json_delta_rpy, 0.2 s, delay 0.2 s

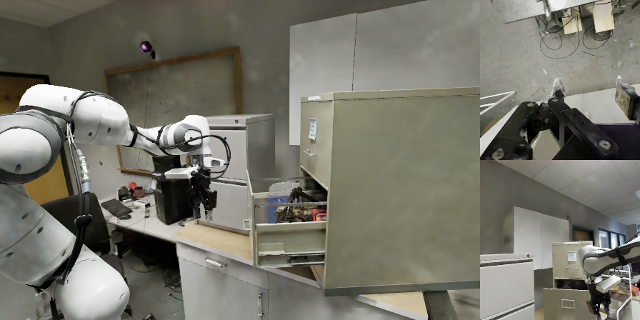R 364 -31 370, -16 -15 -98, 17 97 -17, 60. Camera -180 -550 739, 82 53 -22, 54 -84 -4

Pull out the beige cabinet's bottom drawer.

{"arm": {"position": {"x": 24.7, "y": 4.2, "z": 10.9}, "rotation": {"roll": 0.2, "pitch": -0.9, "yaw": -2.9}, "grip": 0.59}}
